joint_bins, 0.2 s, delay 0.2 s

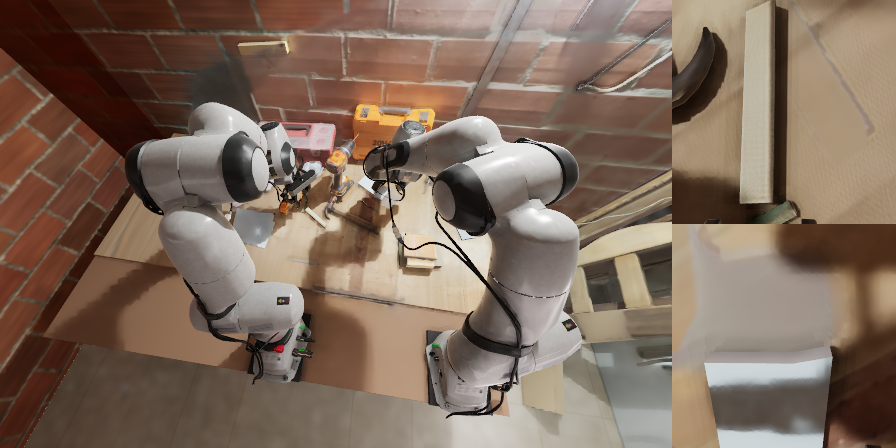R joints 25 29 -2 -114 19 154 131, 610 -14 64, 14 20 -97, -82 57 -1, 89. L joints 10 14 -4 -132 -9 140 141, 492 309 67, -11 -14 -98, -79 61 0, 41. Camera -99 20 929, 49 13 -86, 14 -99 -7

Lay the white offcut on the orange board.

128 128 128 128 128 128 128 253 128 128 128 128 128 128 128 113
